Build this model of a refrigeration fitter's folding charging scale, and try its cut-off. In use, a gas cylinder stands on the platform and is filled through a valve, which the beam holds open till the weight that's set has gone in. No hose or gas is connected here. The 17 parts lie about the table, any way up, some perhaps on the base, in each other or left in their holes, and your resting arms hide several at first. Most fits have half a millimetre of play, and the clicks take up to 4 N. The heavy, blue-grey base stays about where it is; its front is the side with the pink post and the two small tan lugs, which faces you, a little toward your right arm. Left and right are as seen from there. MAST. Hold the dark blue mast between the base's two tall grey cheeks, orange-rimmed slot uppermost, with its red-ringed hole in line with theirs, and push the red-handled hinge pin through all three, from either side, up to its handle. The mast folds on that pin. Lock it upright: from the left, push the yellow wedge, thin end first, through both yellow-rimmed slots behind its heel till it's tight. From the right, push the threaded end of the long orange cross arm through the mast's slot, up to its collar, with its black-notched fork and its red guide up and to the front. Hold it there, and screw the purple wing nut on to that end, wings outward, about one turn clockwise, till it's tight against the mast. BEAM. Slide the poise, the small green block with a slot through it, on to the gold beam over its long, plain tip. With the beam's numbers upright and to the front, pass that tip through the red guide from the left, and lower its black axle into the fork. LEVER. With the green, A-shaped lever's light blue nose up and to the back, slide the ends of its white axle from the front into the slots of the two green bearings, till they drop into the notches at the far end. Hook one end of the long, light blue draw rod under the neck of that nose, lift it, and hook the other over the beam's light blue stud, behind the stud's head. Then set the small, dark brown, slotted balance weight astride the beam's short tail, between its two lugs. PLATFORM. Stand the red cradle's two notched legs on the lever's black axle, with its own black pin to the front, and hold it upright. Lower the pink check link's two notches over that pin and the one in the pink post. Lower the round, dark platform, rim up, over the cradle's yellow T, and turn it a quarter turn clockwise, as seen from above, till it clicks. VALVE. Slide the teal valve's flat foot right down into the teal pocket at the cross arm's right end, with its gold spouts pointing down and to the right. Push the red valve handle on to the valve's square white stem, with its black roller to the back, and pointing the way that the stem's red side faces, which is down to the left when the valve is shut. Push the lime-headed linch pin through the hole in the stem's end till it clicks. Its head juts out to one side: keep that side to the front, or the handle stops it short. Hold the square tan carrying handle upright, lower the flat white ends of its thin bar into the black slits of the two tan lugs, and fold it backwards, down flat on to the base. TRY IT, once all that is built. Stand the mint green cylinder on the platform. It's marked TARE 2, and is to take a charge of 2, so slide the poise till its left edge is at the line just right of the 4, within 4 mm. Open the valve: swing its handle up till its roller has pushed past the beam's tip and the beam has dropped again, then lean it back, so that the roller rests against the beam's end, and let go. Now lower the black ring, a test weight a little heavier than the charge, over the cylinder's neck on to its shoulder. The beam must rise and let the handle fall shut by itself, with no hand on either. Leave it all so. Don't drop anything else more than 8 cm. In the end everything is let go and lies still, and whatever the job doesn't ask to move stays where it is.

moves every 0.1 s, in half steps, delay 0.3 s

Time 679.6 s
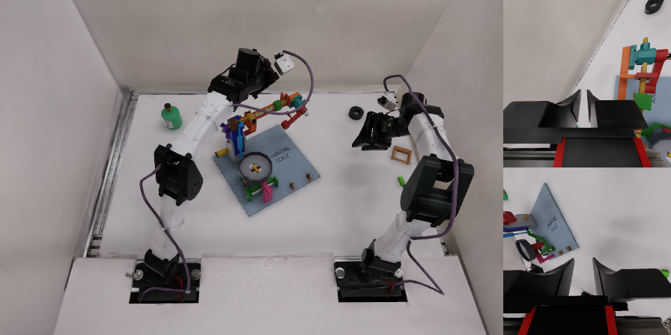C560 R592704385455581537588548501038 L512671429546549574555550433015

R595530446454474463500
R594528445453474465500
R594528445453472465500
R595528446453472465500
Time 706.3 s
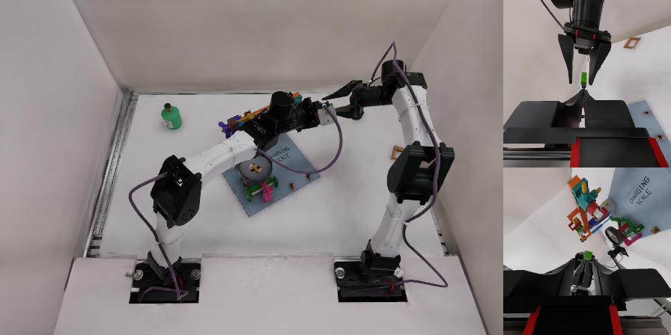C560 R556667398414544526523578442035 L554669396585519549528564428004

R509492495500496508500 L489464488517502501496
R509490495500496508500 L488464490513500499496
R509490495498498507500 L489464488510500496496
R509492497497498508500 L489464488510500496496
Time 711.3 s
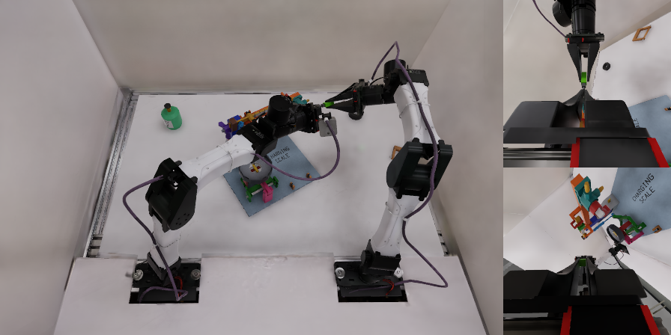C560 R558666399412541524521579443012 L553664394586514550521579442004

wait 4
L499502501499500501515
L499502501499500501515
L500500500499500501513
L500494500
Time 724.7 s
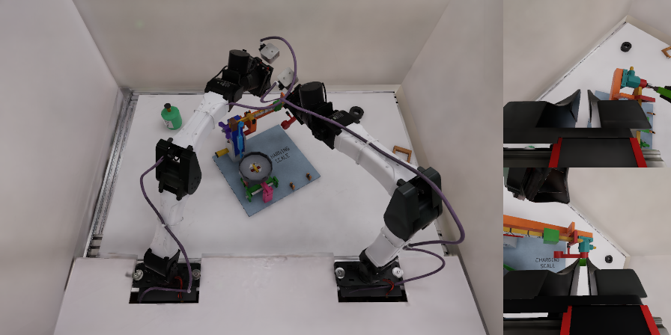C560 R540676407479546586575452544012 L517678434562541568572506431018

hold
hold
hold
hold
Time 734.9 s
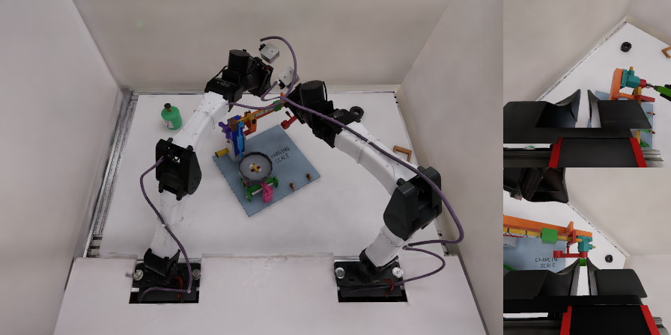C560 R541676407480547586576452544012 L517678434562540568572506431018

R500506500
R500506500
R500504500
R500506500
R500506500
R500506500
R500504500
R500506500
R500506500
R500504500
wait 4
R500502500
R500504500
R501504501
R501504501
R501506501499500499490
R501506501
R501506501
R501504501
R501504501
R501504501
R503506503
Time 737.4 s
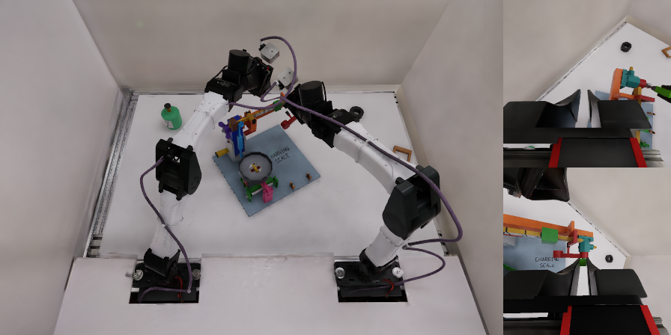C560 R541677408480548585575452545012 L517678434562540568572506431018

R503506503
R503508503
R503508503499500499490
R503508503
R504510502
R503510503
R503510503
R503508503
R504504502
hold
R500500500
hold
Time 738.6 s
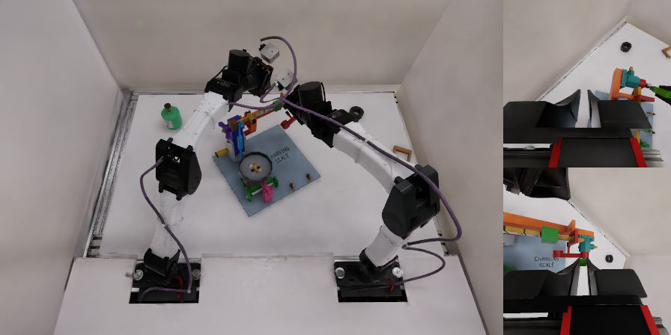C560 R541678408480548585574451545012 L517678434562540568572506431018

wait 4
R501500501
R503502500
hold
R504502502
R504502502
R506502500
R506502500
R506502500
R507502502
R506502500
hold
R499494499504500502490
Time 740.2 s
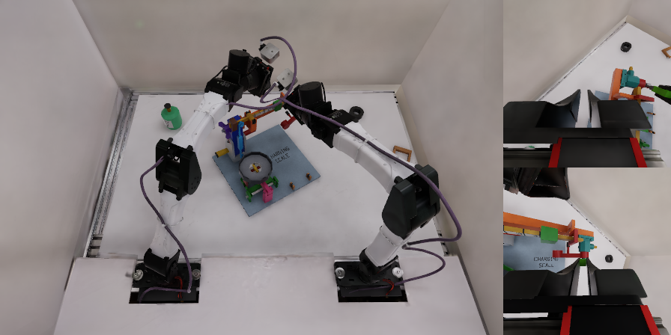C560 R542678408480549585575451545012 L517678434562540568572506431018

R500494500
R500494500
R500490497
R500490497
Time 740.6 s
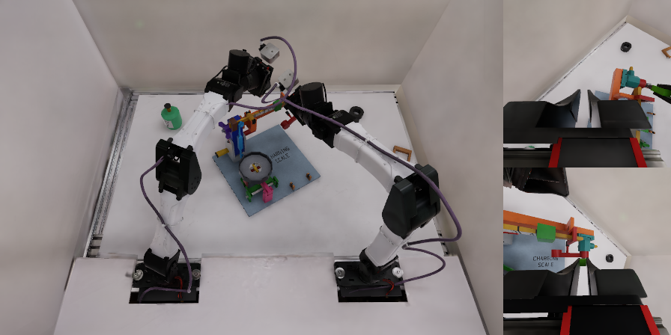C560 R542679408480549585575451545012 L517678434562540568572506431018

R500490497
R500490497
R500490497
R500490497
R501490499
R501490499
R501490499
R499492499
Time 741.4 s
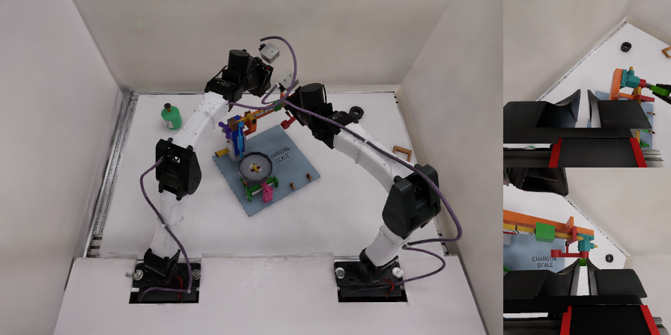C560 R542679408480548585575451545012 L517678434562540568572506431018

R500492500
R500494500
hold
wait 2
R501500501
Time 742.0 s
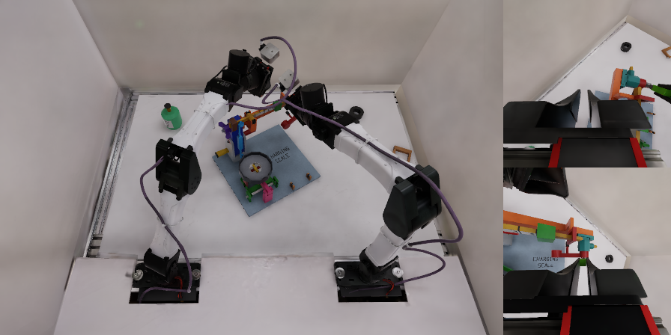C560 R542679408479548585575451545012 L517678434562540568572506431018

R501502501
R503504503
R503506503
R503508503
R503510503
R504512504
R504512504
R505514506
R507514504
R508516506
R510518507
R510520507
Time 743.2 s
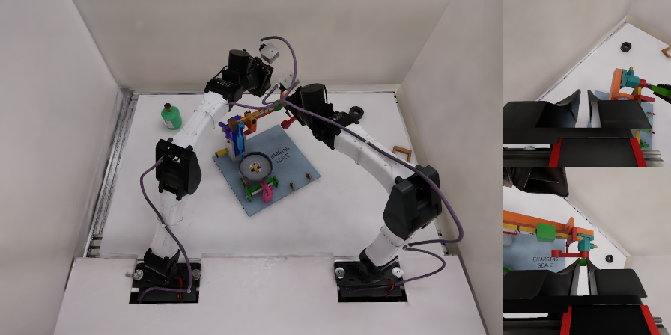C560 R542679408479547586575451545012 L517678434562540568572506431018

R508520506
R508522506
R508520506
R510520505
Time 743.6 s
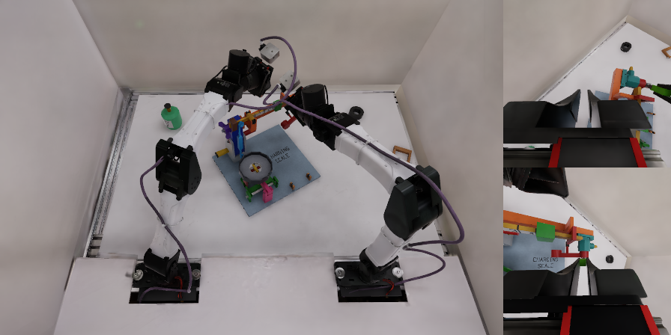C560 R542679408479547586575452545012 L517678434562540568572506431018

R508520503
R510520505
R508520503
R508518503
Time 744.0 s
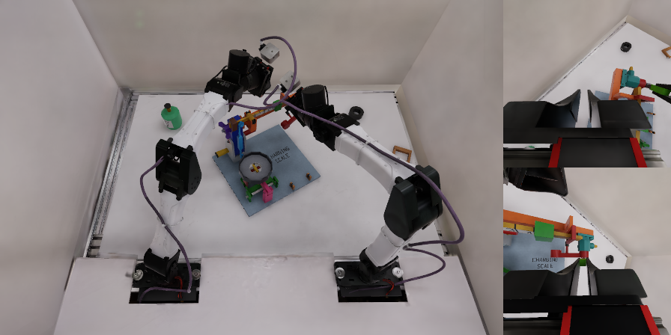C560 R543680408479547586575452545012 L517678434562540568572506431018

R508518503
R508518503
R508518503
R507516502
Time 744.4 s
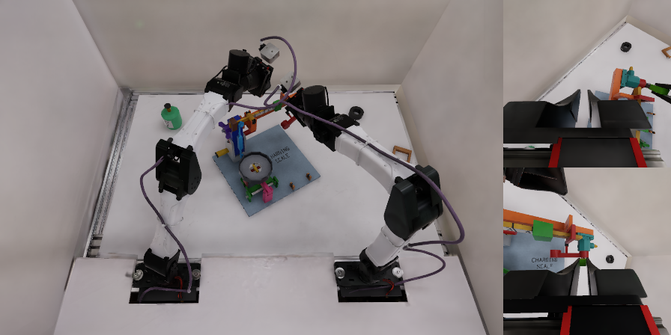C560 R543680409479546586575452544012 L517678434562540568572506431018

R504512502
R503510500
R503510500
R503508500
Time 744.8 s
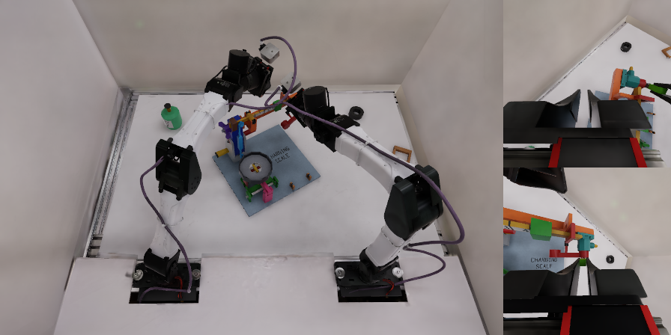C560 R543681409479546586575452545012 L517678434562540568572506431018

R503508500
R503508500
R503508500
R503508500
R503508500
R503508500
R503508500
R503506500
R503506500
R501506499
R501506499
R499506499
R499506499
R499506499
R500504500
R500504500
R500506500
R503506500
R503506500
R504508499
R506510500
R508510500
R507510499
R507510499
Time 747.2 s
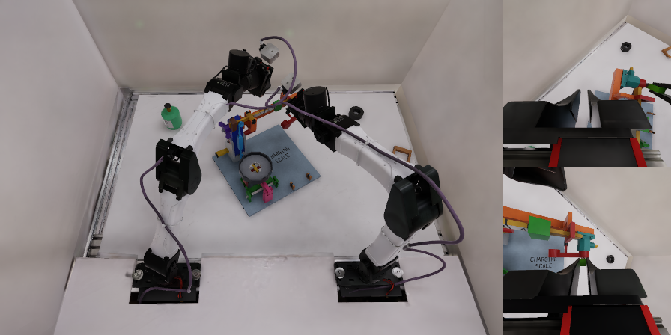C560 R543682409479547586575452545012 L517678434562540568572506431018

R507508499
R500500500500500500490
hold
hold
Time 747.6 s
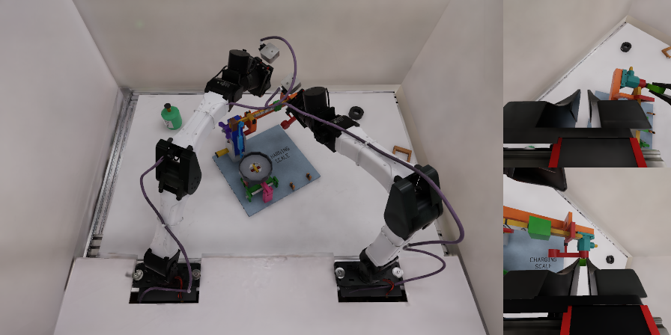C560 R543682409479547586575451545012 L517678434562540568572506431018

hold
R500500500500500500517
R500500500500500500517
R500500500500500500516
R499496501
R496492501
R496490501
R496490501
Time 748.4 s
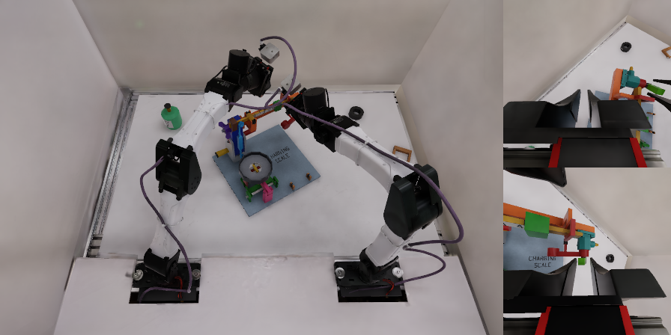C560 R544683409480548585574451545028 L517678434562540568572506431018

R496492493501498501500
R499492484499498501500
R502488473
R505480465499500501500
R505474468
R505450459507500504500
R506436451510500507500
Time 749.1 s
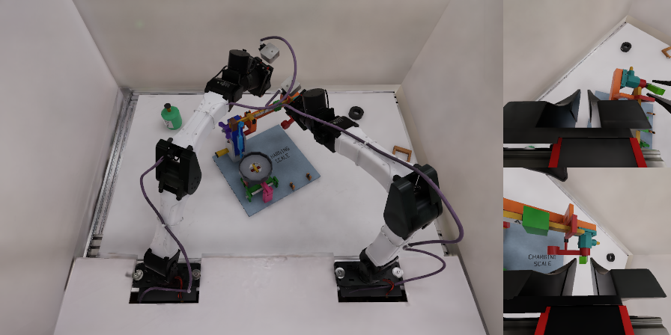C560 R545685408480550584574451546028 L517678434562540568572506431018

R504444455508500506500
R498452466508498506500
R495470480504500504500
R493488487
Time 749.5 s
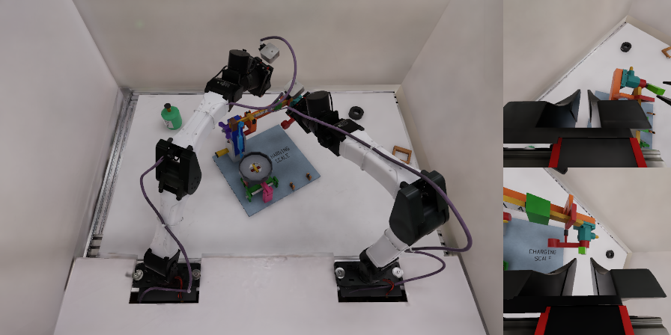C560 R547681403480549585574450546028 L517678434562540568572506431018

R493490487
R492488488
R492486491
R496486493
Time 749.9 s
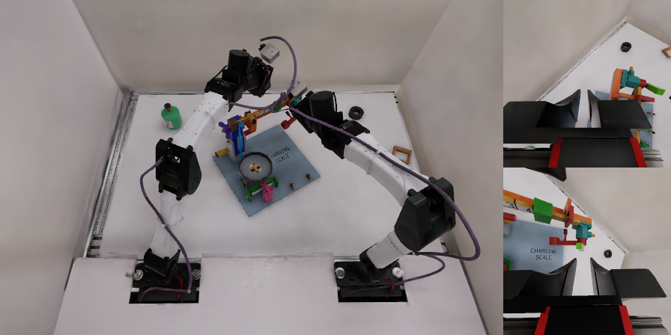C560 R547679402480548586574450545028 L517678434562540568572506431018

R499484496
R500486497
R500490500
R499494501
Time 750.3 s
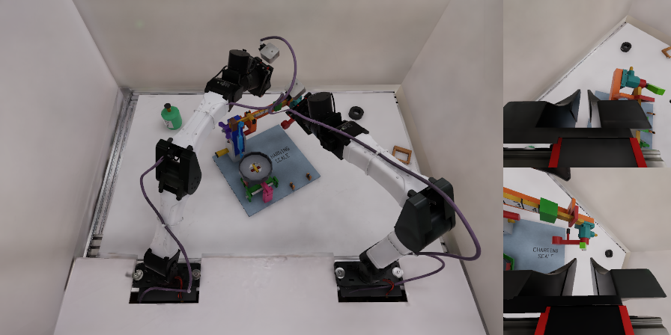C560 R546679400480548585574451545028 L517678434562540568572506431018

hold
hold
hold
hold
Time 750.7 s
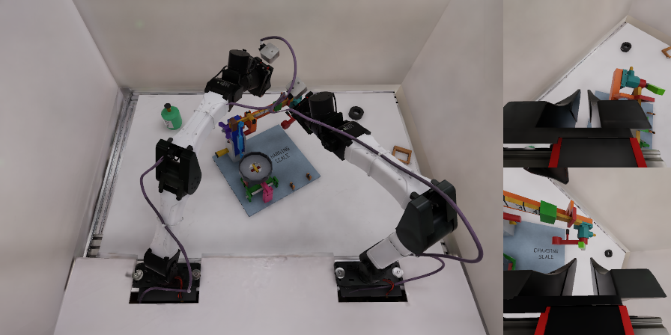C560 R546678400480547586575451545028 L517678434562540568572506431018

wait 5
R528508498493510507506 L470494498497492500540
R557518490484520512506 L442488497493484501540
R557520490484520512500 L441488495493484501540
R571518488484522515500 L422474496494480500537
R571516488484522518500 L414470490494478500532
R575518487482522519500 L411476485493478501517
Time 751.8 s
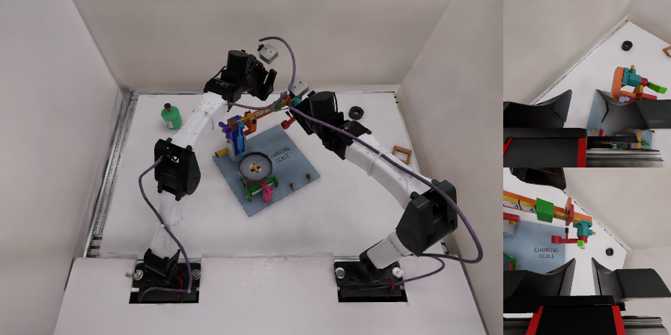C560 R549679400482549585578454543033 L515678434560542568573505432058

R581528487482524519500 L404478483493478501500
R581538487482524519500 L402484480494476500500
R581544484482524519500 L400490479494476500500
R558542483484518515500 L427498484494482500500
